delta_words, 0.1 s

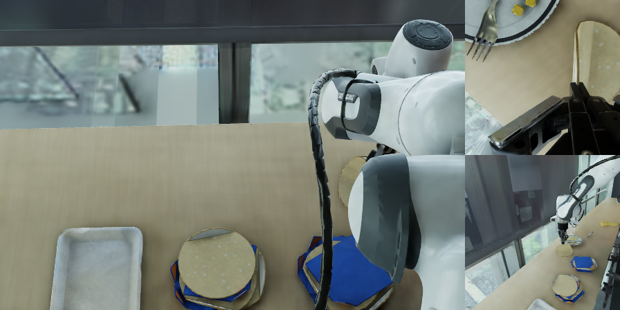R 269 1138 703, 0 100 -1, -59 -1 -81, 3. Camera 1211, 0 85 53, 100 0 0

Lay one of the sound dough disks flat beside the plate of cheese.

R up 3 away 2 tipaway 0 close 1
